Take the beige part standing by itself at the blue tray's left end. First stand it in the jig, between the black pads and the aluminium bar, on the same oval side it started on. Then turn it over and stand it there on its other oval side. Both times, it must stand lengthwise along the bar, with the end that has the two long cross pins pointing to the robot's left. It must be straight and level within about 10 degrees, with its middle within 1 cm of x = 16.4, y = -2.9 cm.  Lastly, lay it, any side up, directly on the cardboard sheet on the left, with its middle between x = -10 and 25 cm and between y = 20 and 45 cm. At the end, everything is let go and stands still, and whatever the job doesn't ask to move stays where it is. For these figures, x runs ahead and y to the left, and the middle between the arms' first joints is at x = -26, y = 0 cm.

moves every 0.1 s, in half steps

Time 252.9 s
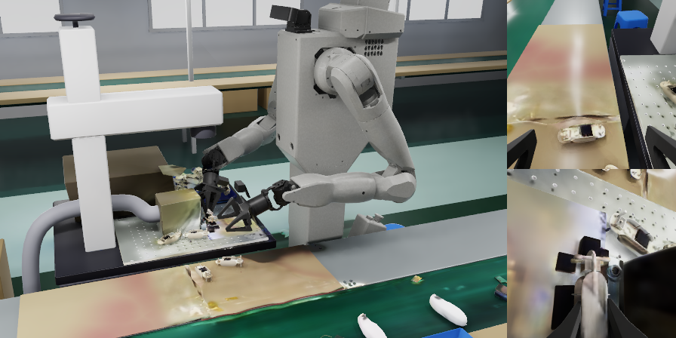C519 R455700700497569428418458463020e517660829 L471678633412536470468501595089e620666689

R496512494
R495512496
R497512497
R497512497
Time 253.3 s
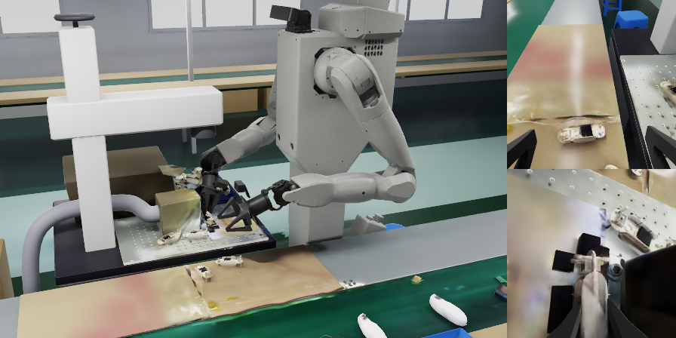C519 R454702699497569428418457463020e517661828 L471678633412536470468501595089e620666689

R499512497
R501512498
R500514500
R500512500
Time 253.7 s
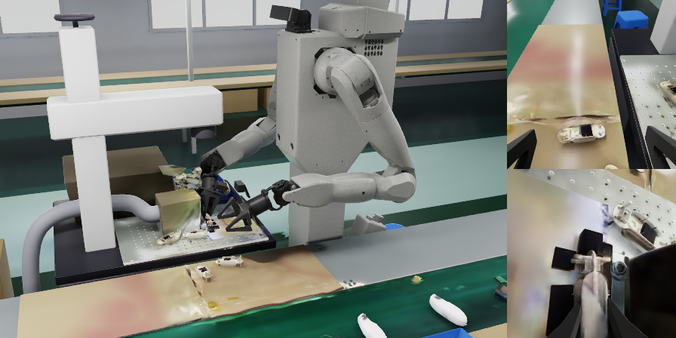C519 R453704699497569428418457463020e517661828 L471678633412536470468501595089e620666689

R503508499
R503504499
R502504501
R502504501
R502504501
R502504501
R502504501
hold
R500500500
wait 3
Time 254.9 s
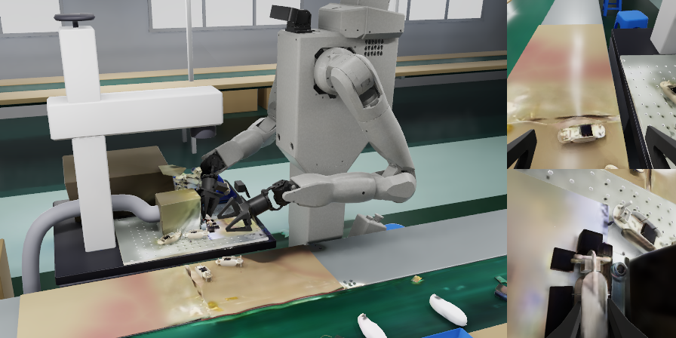C519 R453705699497569428418457463020e517661828 L471678633412536470468501595089e620666689

R500500500500500500514
R500500500500500500506
hold
R496496499
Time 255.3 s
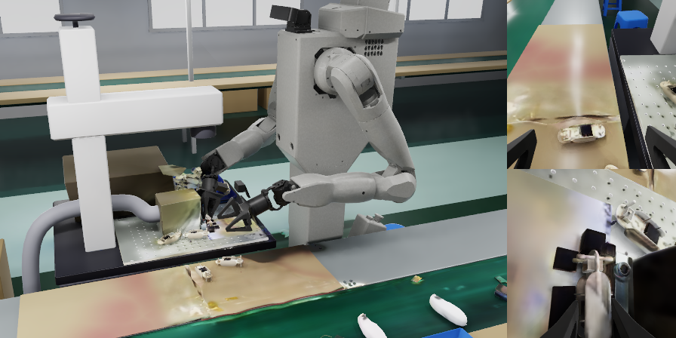C519 R454705699497569428418457462026e517661828 L471678633412536470468501595089e620666689

hold
hold
hold
R498490499500500500513
R496480499500500500513
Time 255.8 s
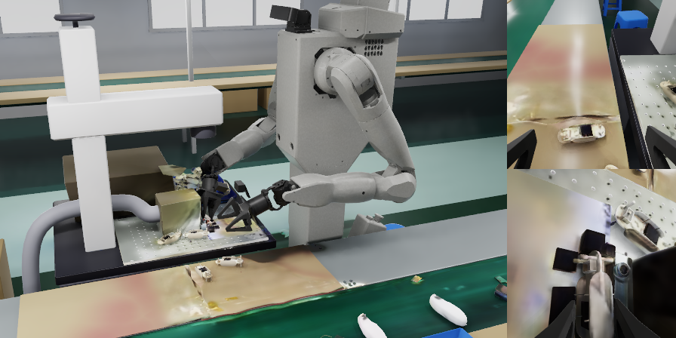C519 R454705699497569428418457462034e517661827 L471678633412536470468501595089e620666689

R496482499500500500508
R495490502
R496498505
R499502504
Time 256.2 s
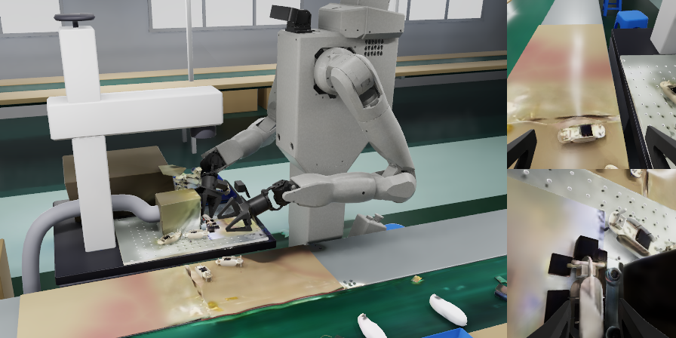C519 R454702698497569428418457463038e516661827 L471678633412536470468501595089e620666689

R499502504
R499502504
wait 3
R501506504500500500495
R503510503500500500495
R506514502
R506516502
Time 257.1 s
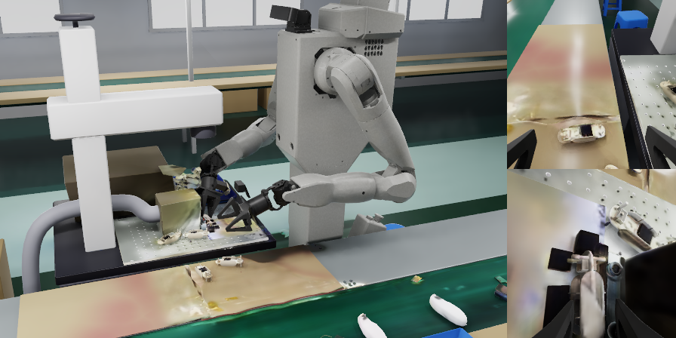C519 R453704699497569428417457463033e517661828 L471678633412536470468501595089e620666689

R510516501
R508510501
R507504498
R505502498
R505502498
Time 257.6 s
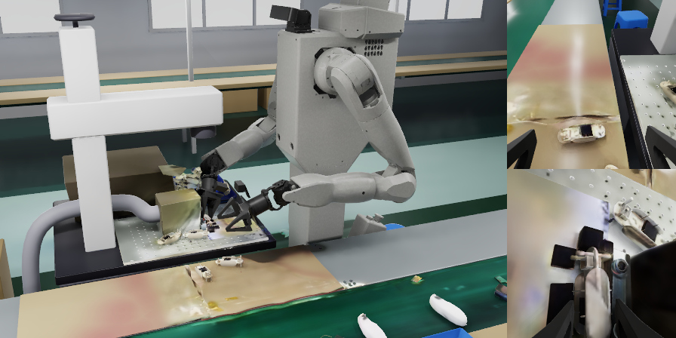C519 R453705699496569428417457463033e517661828 L471678633412536470468501595089e620666689

R505502498
R504502499
hold
hold
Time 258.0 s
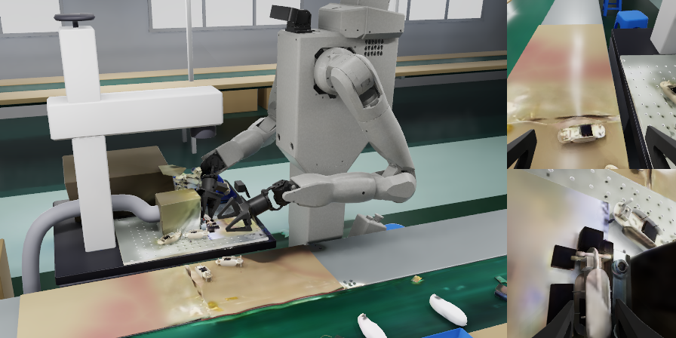C519 R453705699496569428418457463033e517661828 L471678633412536470468501595089e620666689

R503502499500500500495
R503502499500500500495
R502502501500500500492
R504502501501498498492
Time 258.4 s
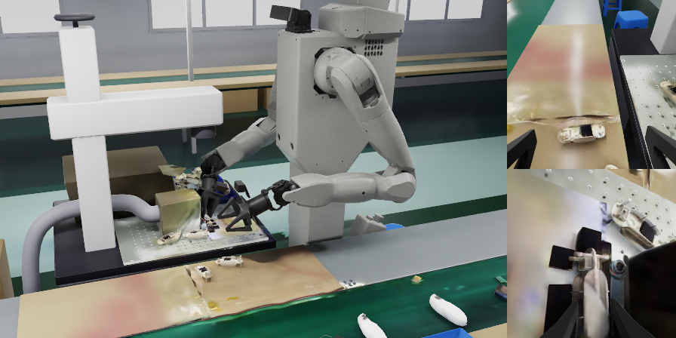C519 R453705699496569428418457463024e517661828 L471678633412536470468501595089e620666689

R504502501501500498492
R496498499499502502492
R496498499499500502495
R498498499500500500495
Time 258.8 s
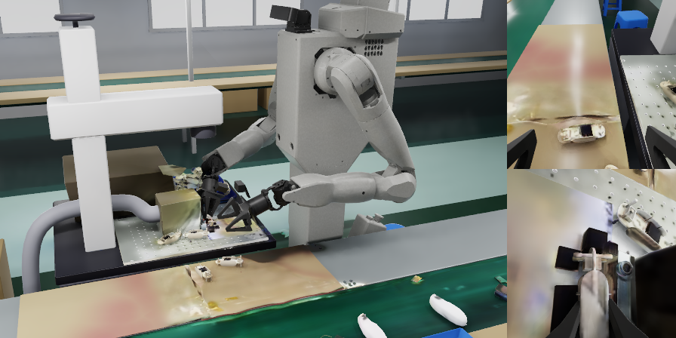C519 R454706699497569428418457463021e518661828 L471678633412536470468501595089e620666689

R496498499500500500506
R496498499
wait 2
R504470501499498504500 L504500512510510497460
R509440503495496509500 L506502524518522496460
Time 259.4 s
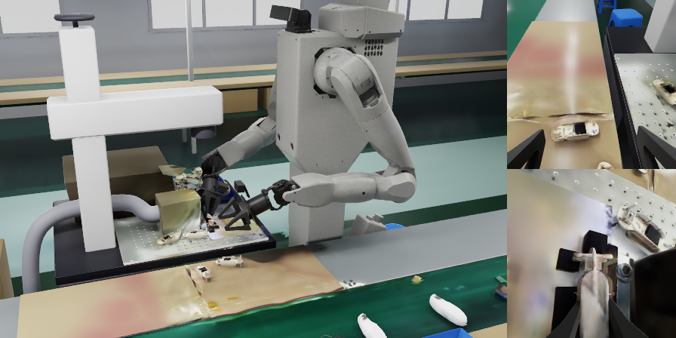C519 R455703699497568427419456462021e518661829 L471678635410538476473495596065e621666688

R509442503495496509500 L507498517514518497468
R512452508491492518500 L512500515513520494489
R524454511489486526500 L511500529522526493500
R536458511485482531500 L511498534524530494500
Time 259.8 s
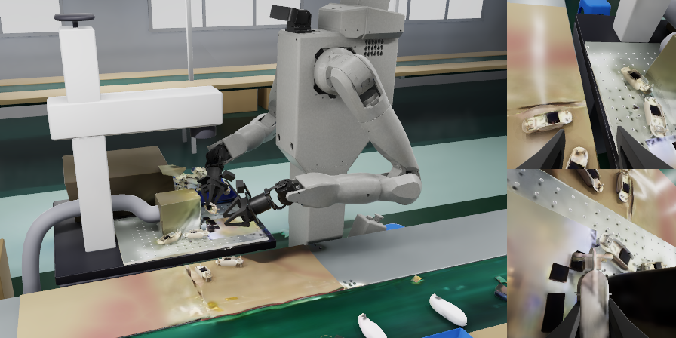C519 R458691699493561421429441461021e518658834 L473679641410543497489482598042e623665681

R534468512485482531500 L511498527522530493500
R530482511485482529500 L510500527524530494500
R528486510487482529500 L509500529524530494500
R525486507485482531500 L507500528522530493500e500494423
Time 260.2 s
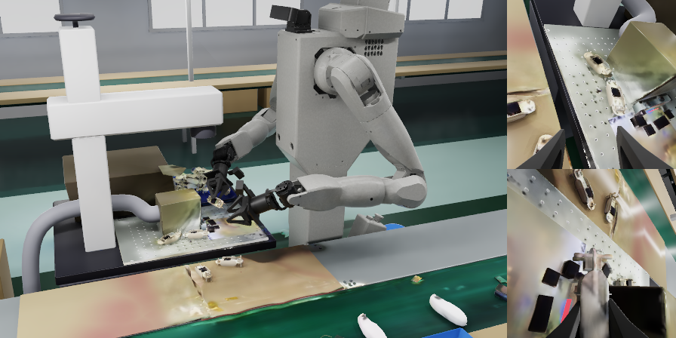C519 R462686700490550414450423461021e521653841 L475678648414545525508465593042e624664670

R525488507485480529500 L507500528522530491500e499492415
R523492508485482529500 L508502526522532493500
R519492507485482531500 L507502528524530494500
R519494507487482529500 L507504528524530492500
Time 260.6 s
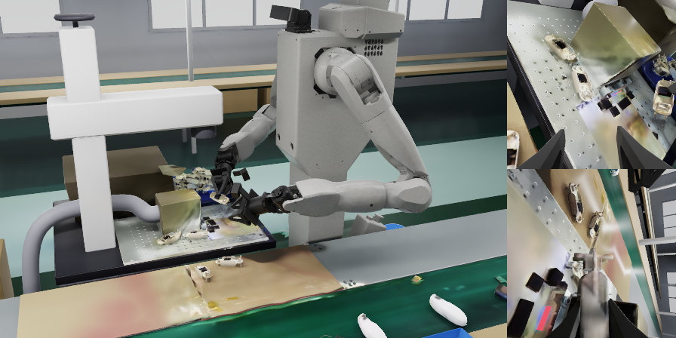C519 R466683700491537408473410466021e522650846 L478678654424542550526448582042e623663655

R519496507487482529500 L504502529524530492500e483484411
R515492505485482529500 L503502529522530493500e480478402
R515494505485482529500 L506502524522532493500
R513496505485482529500 L503502522522530493500
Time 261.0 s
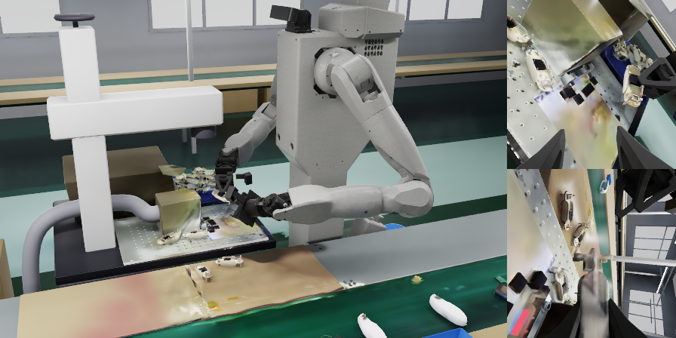C519 R469681700496525403498403475021e522648848 L479679662440534572539433564042e619660639

R511494504485482529500 L498502525522528493500e460480416
R511494504487482531500 L496500535524530494500e453476411
R508492503485482531500 L498502529524534494500e445476410
R506492502485482531500 L485502518519530494500
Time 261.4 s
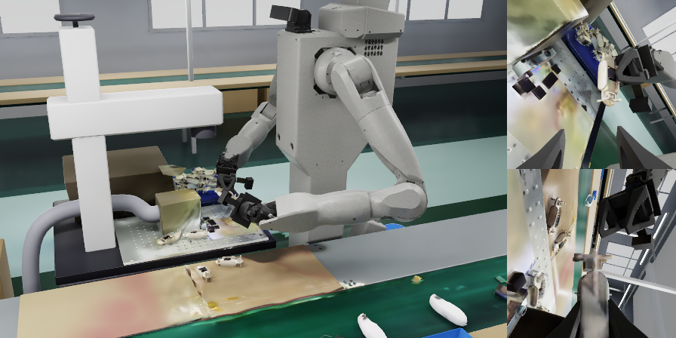C519 R472680701505514401522403487021e520648848 L480680671460522589546421540042e610657626

R505492504487484531500 L477498524521528495500
R503492503487486529500 L476496543523526495500e424496458
R501492503487488523500 L479500546518522496500e431494462
R499494502491490520500 L482498532511518498500
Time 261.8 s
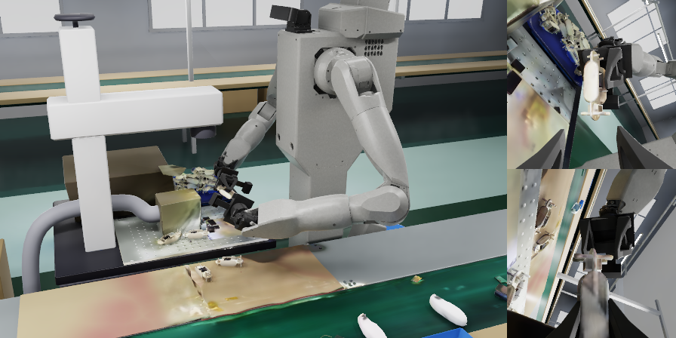C519 R474679701513507401540408499021e517648847 L478680681478508597548414518042e597657619

R497496501496494511500 L479496516506510500500
R496496501 L484496522504504501500e470494483
R496496501 L491500524503504499500e478490479
L496502518
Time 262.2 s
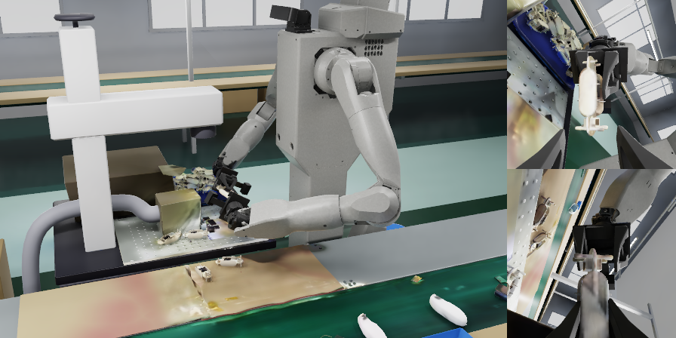C519 R473679701515506401543410501021e516648847 L476680686482505598548413513042e591657616

L490498503499500502500
L491498507502500501500e483488481
L495502513e483486477
L497502509500502500500
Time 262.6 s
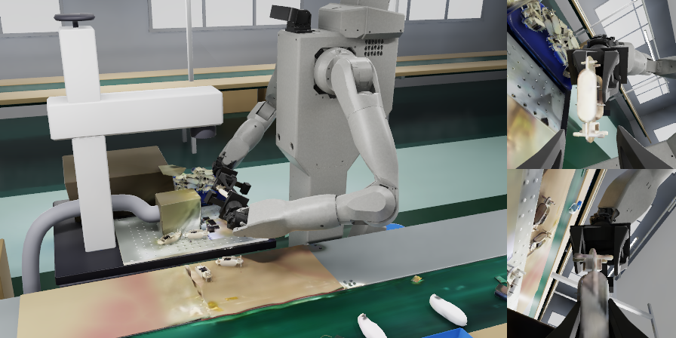C519 R473679701514506401543410501021e516647847 L476680689483503599548413511042e589656614

L491498497
L494498500
Le492492487
Le492492487
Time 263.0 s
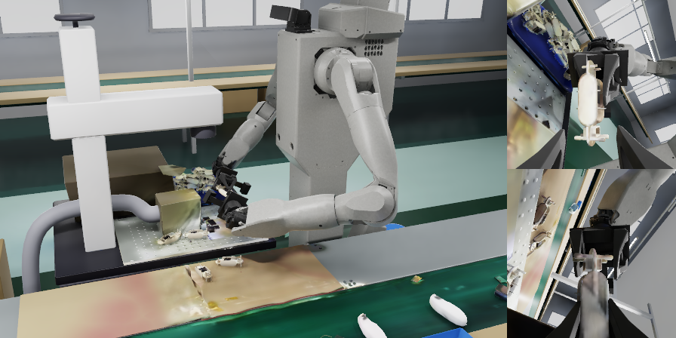C519 R473679701514506401543410501021e516647847 L475680689483503599548413511042e588655613

L498500495
L496500494
hold
L503502503
